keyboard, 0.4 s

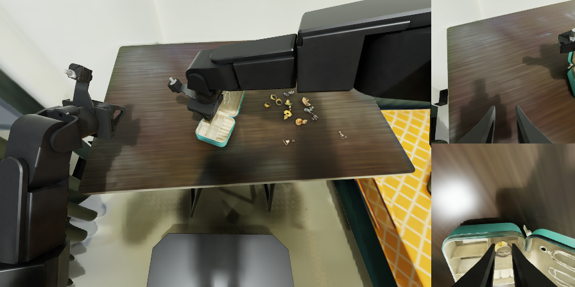R -18 445 355, 4 100 8, 39 -9 92, 19. L -236 360 303, 22 57 79, 96 0 -27, 24. Base. Camera 486, 0 86 50, 100 0 0

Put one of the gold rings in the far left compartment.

R> r4 w3 i1 x11
